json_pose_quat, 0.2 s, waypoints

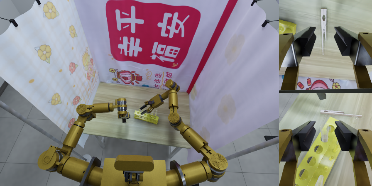R 501 -41 153, -17 67 -72, 97 25 0, 35. L 452 116 104, 33 5 -94, -14 99 0, 33. Camera -109 -7 1358, 55 0 -83, 3 -100 2
{"right": {"position": [0.501, -0.041, 0.153], "rotation": [0.295, -0.568, -0.734, -0.228], "gripper": 0.035}, "left": {"position": [0.452, 0.116, 0.104], "rotation": [0.171, -0.068, 0.983, 0.013], "gripper": 0.033}}

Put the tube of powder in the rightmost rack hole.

{"right": {"position": [0.499, -0.041, 0.145], "rotation": [0.295, -0.573, -0.731, -0.224], "gripper": 0.036}, "left": {"rotation": [0.169, -0.067, 0.983, 0.010], "gripper": 0.035}}
